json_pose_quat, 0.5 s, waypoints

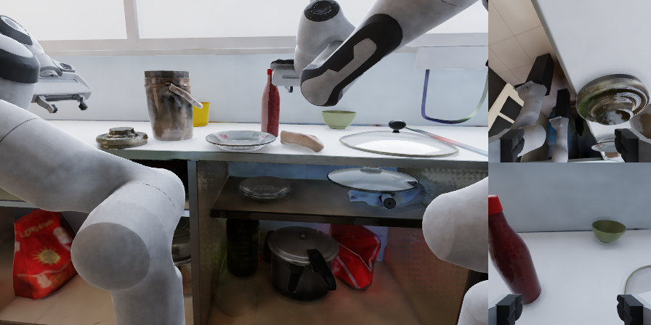R 502 -12 823, 82 0 -57, -2 -100 -3, 78. L 371 650 776, -20 -66 -72, 95 -30 0, 78. Camera -387 71 839, 96 11 -26, 11 -99 0
{"right": {"position": [0.502, -0.012, 0.823], "rotation": [0.007, -0.885, 0.016, -0.465], "gripper": 0.078}, "left": {"position": [0.371, 0.650, 0.776], "rotation": [0.223, 0.748, 0.548, -0.300], "gripper": 0.078}}

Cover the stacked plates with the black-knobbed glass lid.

{"right": {"position": [0.467, -0.146, 0.780], "rotation": [-0.066, -0.864, 0.151, -0.476]}}
